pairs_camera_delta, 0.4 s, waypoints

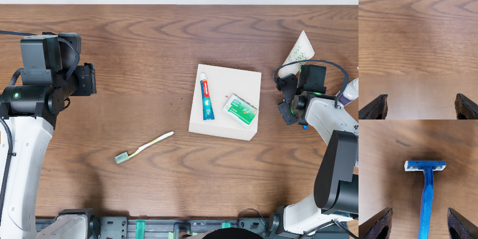R 354 -34 919, 22 0 98, 87 -45 -20, 50. L -237 -111 717, 1 -35 94, 100 1 -1, 61. Camera 895, 0 -33 -94

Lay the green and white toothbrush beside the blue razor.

R: position x=-83 y=+47 z=-128 rotation rx=-0.1 ry=-11.5 rz=-16.7 grip=+1 | L: position x=+0 y=+0 z=+0 grip=-1
